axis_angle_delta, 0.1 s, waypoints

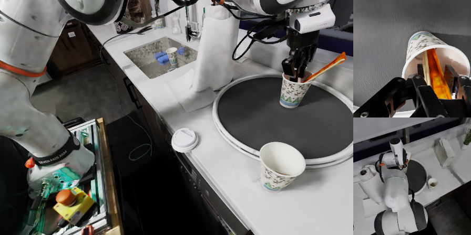R 790 -175 128, 13 -12 -98, 98 20 10, 35. Camera 282 -495 476, 19 71 -68, 91 -39 -16

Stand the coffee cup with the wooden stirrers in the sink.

position: 0.1 0.0 0.1; rotation: 0.78 -0.11 -0.62 0.4; gripper: 3.6
